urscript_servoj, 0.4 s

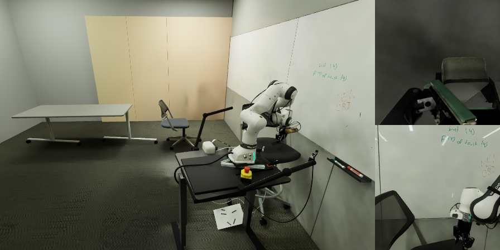R joints 3 35 20 -121 -17 157 -66, 514 251 -14, -1 11 -99, -98 -17 -1, 50. Camera -825 -1224 824, 23 91 -35, 97 -24 0
servoj([0.0449, 0.6196, 0.3444, -2.1201, -0.2887, 2.7325, -1.1602])
rq_move(105)

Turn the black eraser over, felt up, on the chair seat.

servoj([-0.6026, 1.0359, 0.7910, -2.0759, -0.0947, 2.7814, -1.7931])
rq_move(226)
